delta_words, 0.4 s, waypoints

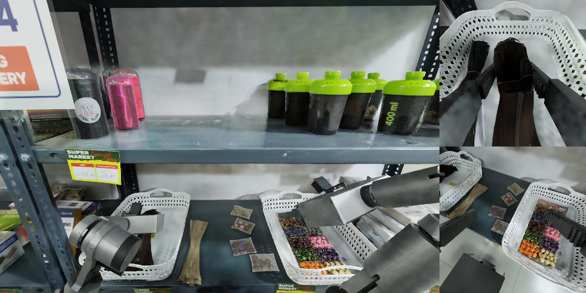R 190 299 386, -32 66 67, 90 -1 43, 92. L -240 432 498, -4 62 78, 100 0 5, 38. Base. Camera 516, 0 33 94, 100 1 0

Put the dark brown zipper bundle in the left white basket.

R right 0 L right 2 down 58 away 38 tipnear 5 cw 3 close 38 B500500500
